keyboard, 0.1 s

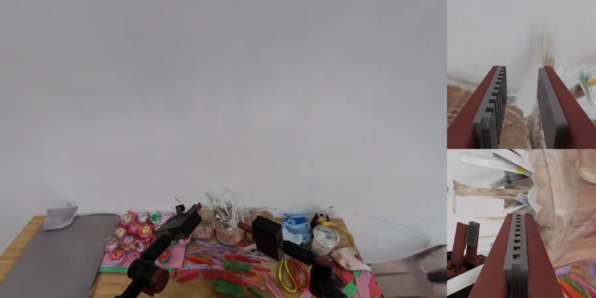R 58 720 463, -76 24 60, 19 97 -15, 0. L -114 671 511, 44 24 87, 76 -61 -21, 17. Base. Camera 829, -1 61 79, 100 1 0

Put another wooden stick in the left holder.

L> d17 f5 w1 k2 e2 l2 z2
